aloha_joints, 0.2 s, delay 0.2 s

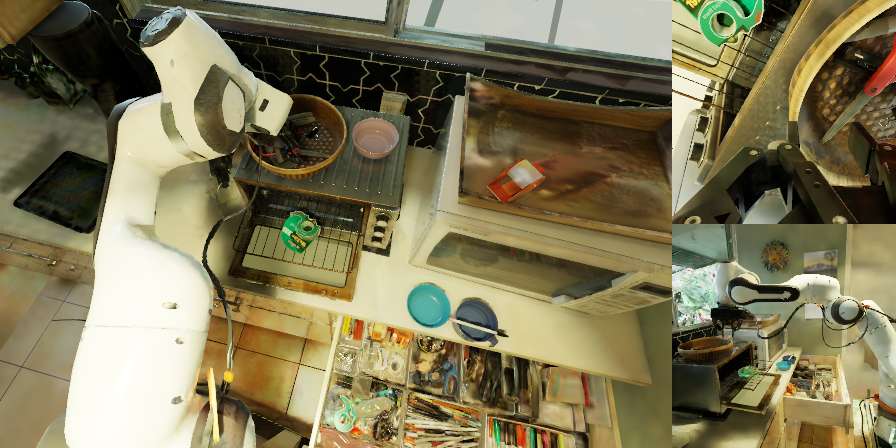R joints 7 31 14 -52 -28 97 73, 754 119 349, 31 -25 -92, 80 59 11, 42. Camera 362 -122 882, 43 16 -89, 34 -94 0
[0.124, 0.545, 0.252, -0.916, -0.489, 1.689, 1.268, 0.48]

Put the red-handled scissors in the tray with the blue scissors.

[0.051, 0.447, 0.251, -1.145, -0.536, 1.872, 1.023, 0.48]
